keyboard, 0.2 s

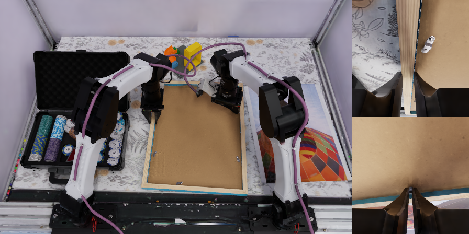R 195 893 559, 3 100 -2, 30 1 95, 7. L -102 904 529, -2 100 -6, 100 1 -6, 16. Camera 929, -2 86 51, 100 2 0

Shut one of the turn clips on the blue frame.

R> x7 L> a2 r1 z22
